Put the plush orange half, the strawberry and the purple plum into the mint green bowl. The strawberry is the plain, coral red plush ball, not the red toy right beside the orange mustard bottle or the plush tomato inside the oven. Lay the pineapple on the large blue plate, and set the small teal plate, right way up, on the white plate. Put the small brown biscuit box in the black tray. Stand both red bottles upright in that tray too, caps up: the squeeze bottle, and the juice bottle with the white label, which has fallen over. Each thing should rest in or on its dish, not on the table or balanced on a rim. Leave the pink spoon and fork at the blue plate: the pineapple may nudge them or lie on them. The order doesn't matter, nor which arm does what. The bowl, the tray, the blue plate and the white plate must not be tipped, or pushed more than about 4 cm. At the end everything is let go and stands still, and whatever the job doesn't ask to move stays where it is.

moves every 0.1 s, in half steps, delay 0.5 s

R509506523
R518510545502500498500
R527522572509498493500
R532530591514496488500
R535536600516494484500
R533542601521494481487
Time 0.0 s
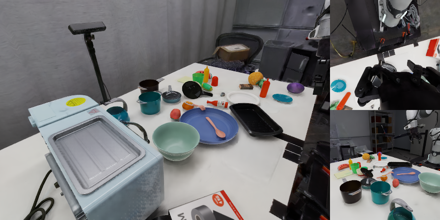C533 R626569376498596472418482445089e675462294

R533544601523494477487
R533544597524494475489
R531544597525496475481
R528544596525496475482
R526544596525496475485
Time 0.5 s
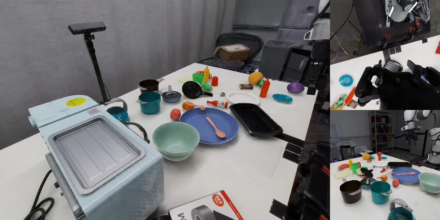C533 R630573387503598479418491444088e671460300

R528546596527496475476
R527546598527498475482
R528546596527498475485
R528546596527498475477
R527546598527496475482
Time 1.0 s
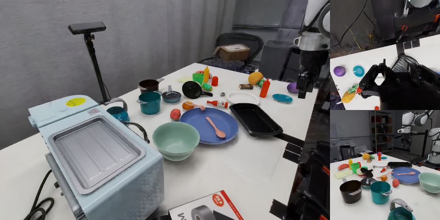C533 R636582403518598494421511440060e663459310

R525544598525496477485
R525546598527496477495
R525546600527496477500
R525546600527496477500
R527548600527498479500
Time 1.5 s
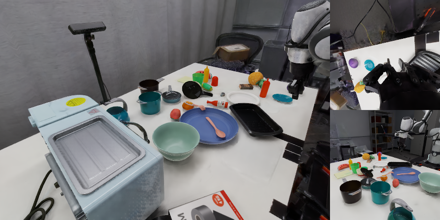C533 R641591418533594512426533441032e655459321

R528550605527498479500
R529550603527496479500
R529550603527496481500
R523548598524496483500
R516542589520496487500
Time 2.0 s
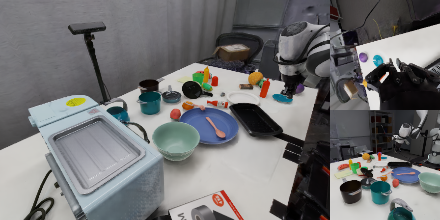C533 R647598433546584528435553446022e647463335

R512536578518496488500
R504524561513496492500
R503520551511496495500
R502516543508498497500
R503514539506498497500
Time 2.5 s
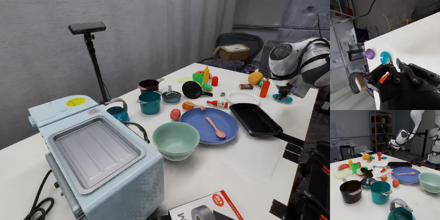C533 R653607448556572540444569454022e639471349

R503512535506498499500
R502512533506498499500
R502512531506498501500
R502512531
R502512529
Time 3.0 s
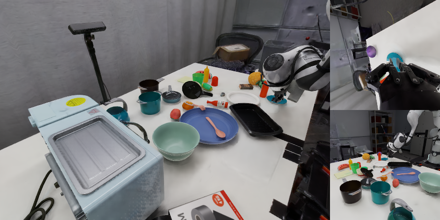C533 R655612456559567545448574457022e634477357

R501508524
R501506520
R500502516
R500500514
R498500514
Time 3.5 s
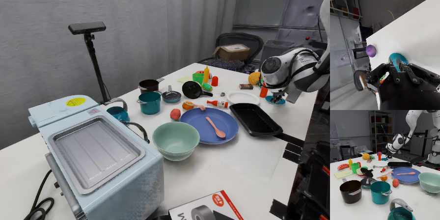C533 R656614459560566546449575459022e633480359

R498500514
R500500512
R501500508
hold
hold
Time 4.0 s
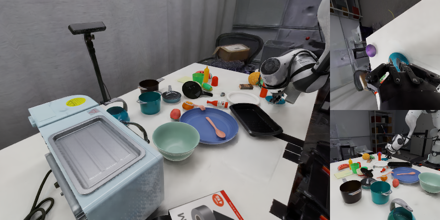C533 R656615460560566546449575459022e632481361

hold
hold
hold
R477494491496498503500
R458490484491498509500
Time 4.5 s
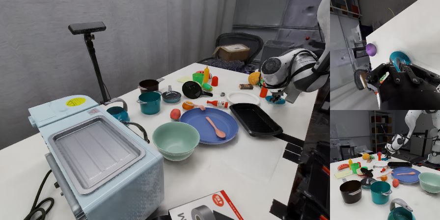C533 R657615462559566547448575459022e632482361

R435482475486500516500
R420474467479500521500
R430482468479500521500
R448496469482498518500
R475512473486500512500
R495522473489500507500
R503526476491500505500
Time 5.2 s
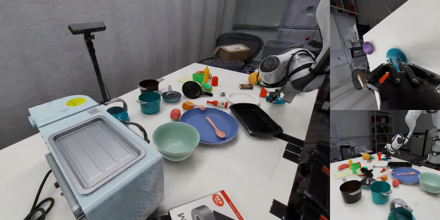C533 R650616461555570545445571457022e632481361

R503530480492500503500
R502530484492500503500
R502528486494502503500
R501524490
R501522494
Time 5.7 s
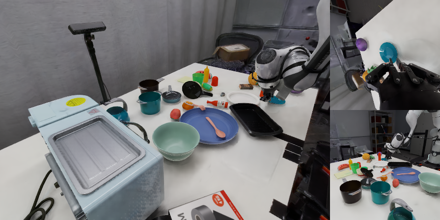C533 R642616459549577542440564453022e632480359

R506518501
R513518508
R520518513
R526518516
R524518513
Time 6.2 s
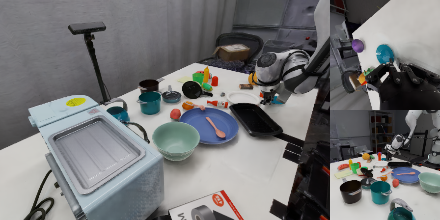C533 R642620458548578540440563451022e632481361

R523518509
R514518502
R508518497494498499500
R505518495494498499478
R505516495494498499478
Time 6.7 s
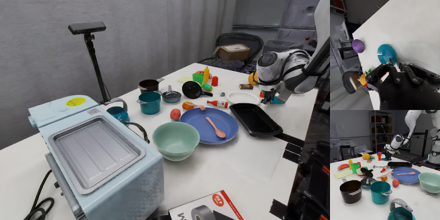C533 R644620460548578540438563452022e632482362

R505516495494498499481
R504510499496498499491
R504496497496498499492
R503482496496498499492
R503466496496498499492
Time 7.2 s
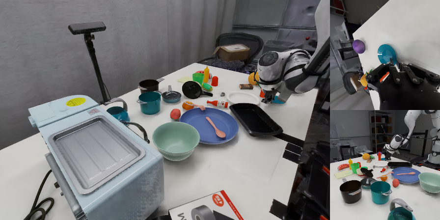C533 R646621461548578540438562453014e633483362

R501448494
R499434492
R500424488
R502436482
R505452474
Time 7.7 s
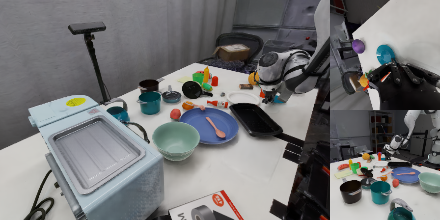C533 R646621461548578540439563451008e633483363

R508468471496506499493
R508478471496506497493
R508482473496506497493
R508480473496504497493
R505480478
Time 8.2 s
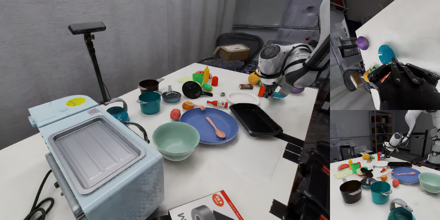C533 R645614464546578541439562450007e635480360

R502484484
R501488490498502500494
R501496496500502500495
R500502500500500500495
R499506504
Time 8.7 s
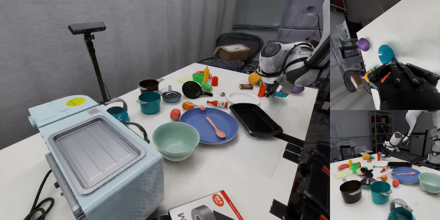C533 R645612462548578540439562451006e635478358

R499506504
R499506506
R499506506
R487482488
R477460473
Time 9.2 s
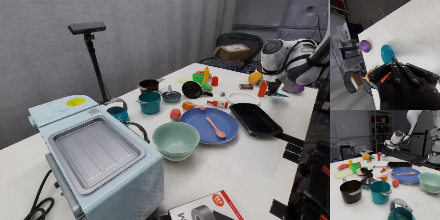C533 R646610459548579539439562451006e637476356

R457446458
R441436446
R433434441
R421450457
R416466477
R414480495
R415498515
R415510533
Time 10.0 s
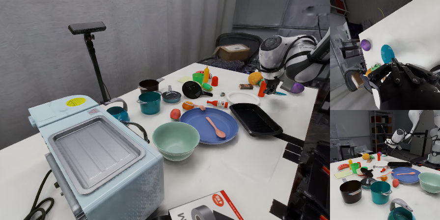C533 R640604456548579539439562451006e637473352

R415524545
R415542549
R416556551
R416562551
R427566549
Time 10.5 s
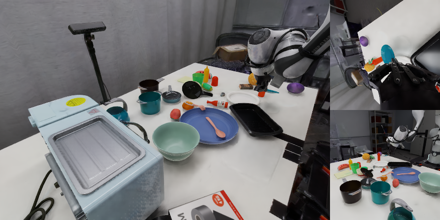C533 R624599451547579539438561450006e635471347

R438566544
R451560538
R459552533
R468536526504504499495
R477532521504506499495
